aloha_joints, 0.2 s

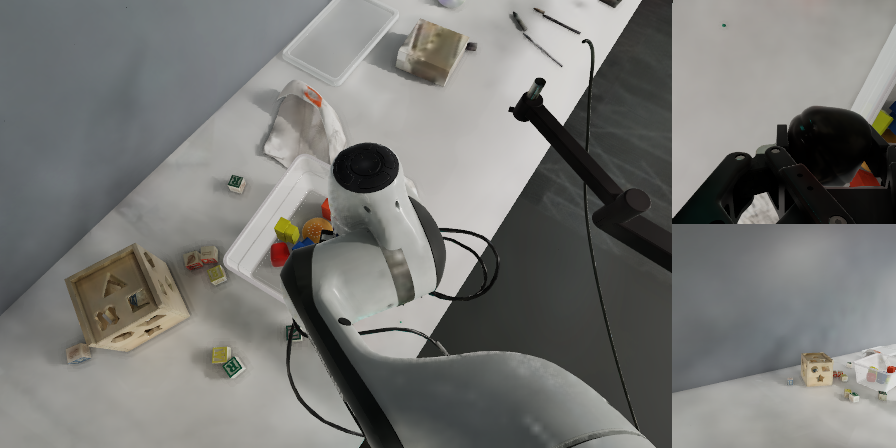R joints -18 -11 -35 -139 -12 130 31, 276 -381 154, -3 -3 -100, 97 26 -4, 55. Camera 228 -170 845, 16 -34 -93, -91 -42 0
[-0.316, -0.191, -0.602, -2.422, -0.201, 2.275, 0.536, 0.63]

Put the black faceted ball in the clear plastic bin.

[-0.211, 0.009, -0.511, -2.134, -0.098, 1.939, 0.589, 0.17]
